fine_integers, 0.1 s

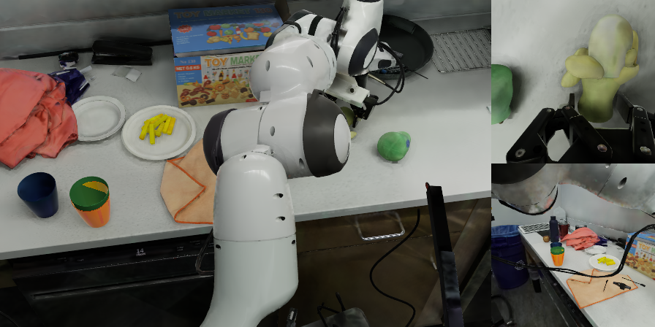R 585 -452 23, -1 0 -100, 83 56 -1, 61. Camera -252 119 1015, 60 -23 -76, -35 -94 0
58470,-45162,2289,-14778,-27657,118,6137

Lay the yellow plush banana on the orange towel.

58318,-44970,2476,-14711,-27723,67,2076
